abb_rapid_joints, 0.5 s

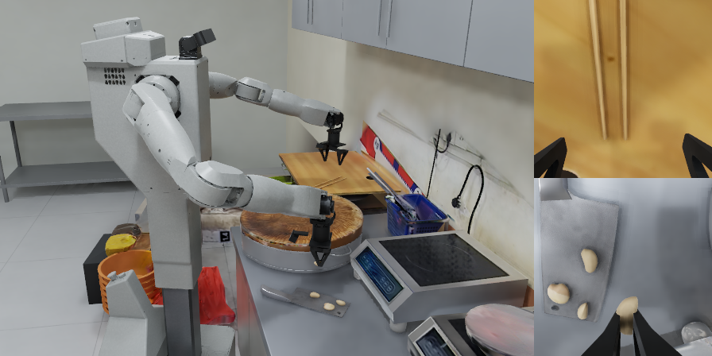R joints -61 -51 89 89 37 39 62, 572 -244 113, 0 0 -100, 11 99 0, 9. L joints 66 64 -82 -62 -16 -42 67, 617 593 201, 0 -3 -100, -76 65 -2, 89. Camera 563 -1684 935, -11 93 -34, 99 12 0
T_ROB_R: MoveAbsJ [-61.3,-51.0,88.7,88.6,37.1,38.6,61.7], vmax, fine, tool0;
T_ROB_R: g_MoveTo 9.2;
T_ROB_L: MoveAbsJ [66.1,63.9,-82.0,-61.8,-16.5,-41.5,67.0], vmax, fine, tool0;
T_ROB_L: g_MoveTo 89.1;

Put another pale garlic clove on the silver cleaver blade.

T_ROB_R: MoveAbsJ [-59.6,-49.4,88.8,78.0,41.9,41.8,54.3], vmax, fine, tool0;
T_ROB_R: g_MoveTo 0.0;
T_ROB_L: g_MoveTo 90.0;
